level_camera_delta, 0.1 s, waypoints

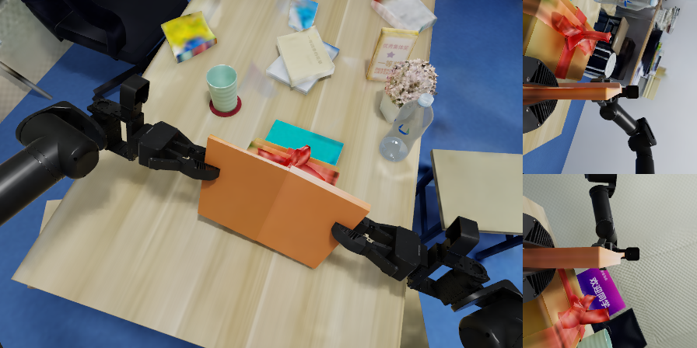R 148 599 206, -90 -10 41, 36 35 87, 18. L -90 564 306, 92 13 -37, -31 -34 -89, 10. Camera 750, 0 89 46, 100 0 0

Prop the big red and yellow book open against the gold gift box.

R499500509501500500482 L501500509500500500490
